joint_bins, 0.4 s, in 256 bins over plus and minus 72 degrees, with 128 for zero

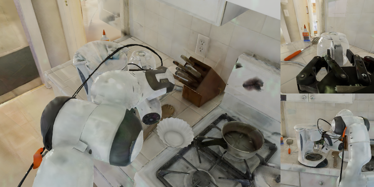R joints 6 32 9 -98 141 143 25, 797 258 117, 79 60 -13, 60 -80 1, 49. Camera 18 -226 816, 62 40 -68, 55 -84 0

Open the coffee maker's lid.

121 108 126 100 118 116 133 25
